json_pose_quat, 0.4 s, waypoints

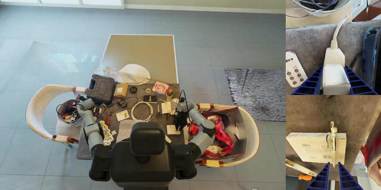R 286 -310 40, -34 11 -93, -4 -99 -10, 20. L 503 466 27, 27 13 -95, 96 -14 25, 45. Camera -90 -9 1401, 47 0 -88, -2 -100 -1
{"right": {"position": [0.286, -0.310, 0.040], "rotation": [0.052, -0.984, 0.010, 0.173], "gripper": 0.020}, "left": {"position": [0.503, 0.466, 0.027], "rotation": [0.042, 0.742, 0.653, 0.146], "gripper": 0.045}}

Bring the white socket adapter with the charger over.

{"right": {"position": [0.293, -0.292, 0.065], "rotation": [0.061, -0.991, -0.041, 0.108], "gripper": 0.026}, "left": {"position": [0.500, 0.465, 0.039], "rotation": [0.042, 0.742, 0.653, 0.144], "gripper": 0.000}}
